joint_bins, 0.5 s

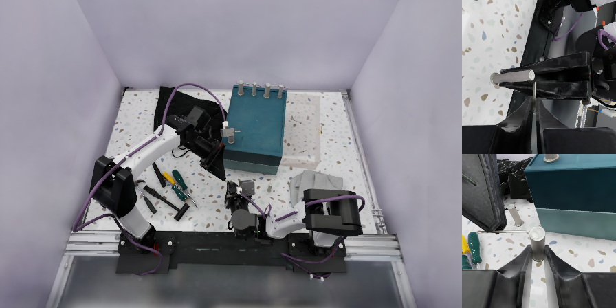R joints 86 94 28 60 75 17, 181 1 141, 98 19 -3, 18 -96 -20, 13. L joints -32 95 78 -59 57 10, 185 26 196, -34 -79 -52, -59 -25 76, 2. Camera -184 -15 979, 50 2 -87, 2 -100 -1

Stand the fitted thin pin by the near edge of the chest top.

128 128 128 128 128 128 0 128 128 128 128 128 128 0
